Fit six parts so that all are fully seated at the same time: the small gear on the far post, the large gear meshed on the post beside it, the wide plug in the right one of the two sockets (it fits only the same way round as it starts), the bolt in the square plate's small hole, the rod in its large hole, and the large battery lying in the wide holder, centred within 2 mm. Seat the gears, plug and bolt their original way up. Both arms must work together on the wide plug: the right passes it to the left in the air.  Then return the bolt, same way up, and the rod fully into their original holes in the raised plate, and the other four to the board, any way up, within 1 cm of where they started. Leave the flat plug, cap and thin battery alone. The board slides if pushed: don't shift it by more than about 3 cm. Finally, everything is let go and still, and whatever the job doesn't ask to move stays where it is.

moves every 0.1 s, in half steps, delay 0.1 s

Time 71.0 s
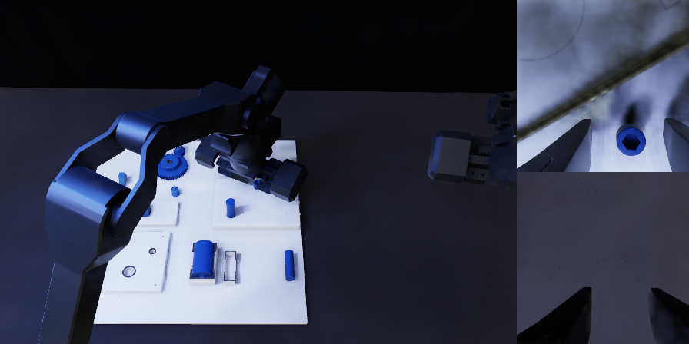C550 R579625362513571569598500481027 L498670388514596525587500451032

hold
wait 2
L496476498
L494450498
L452456524508488497500
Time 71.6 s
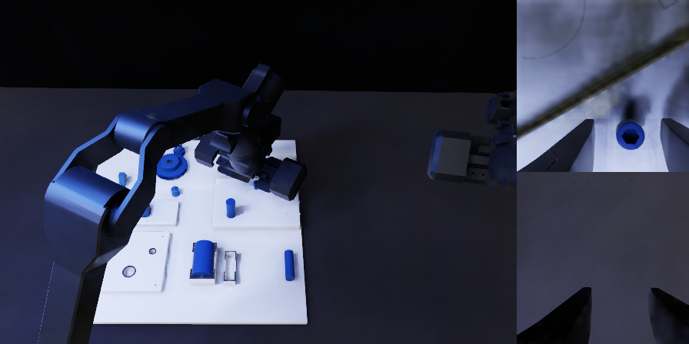C550 R579625362513571569598500481027 L498668388514596525587500451031

L408476551514476495500
L381494565514470495500
L379494565516470495500
L383500563516470495500
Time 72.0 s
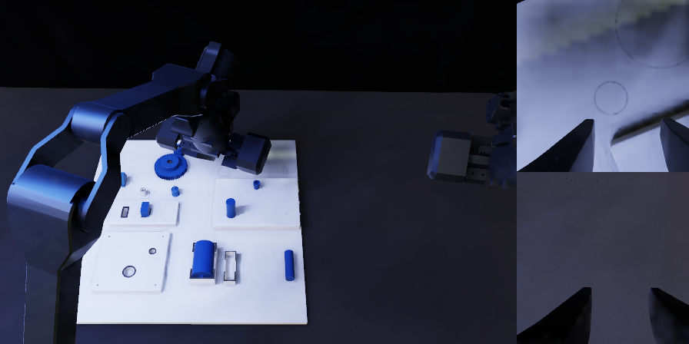C550 R579625362513571569598500481027 L477663400512592537595500468031

L383504565516470495500
L420522554510478497500
L455542541506488498500
L488540527
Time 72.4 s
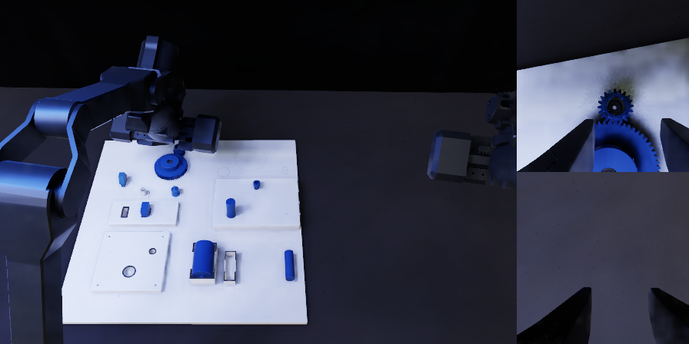C550 R579625362513571569598500481027 L461666410508589545598501483031

L498530520
L501514510
L502506504
hold
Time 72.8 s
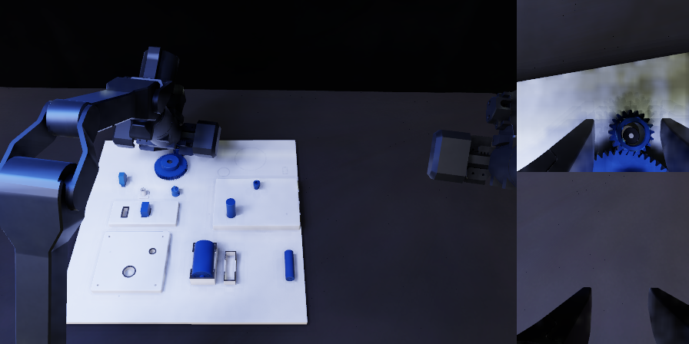C550 R579625362513571569598500481027 L460671413507588546599501484031

hold
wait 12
L500500500500500500477
L502502498500500500477
L500500500500500500491
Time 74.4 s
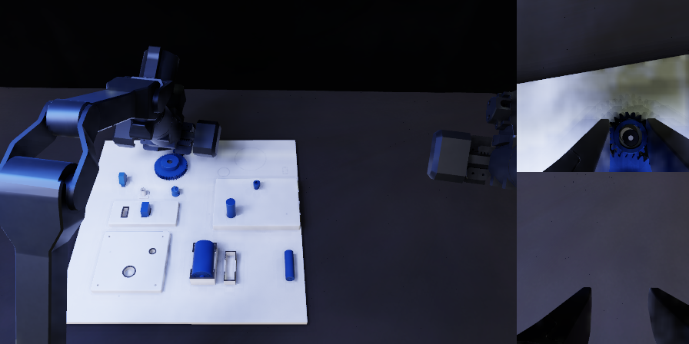C550 R579625362513571569598500481027 L460671413507588546599500484015

hold
hold
hold
L500498500500500500504
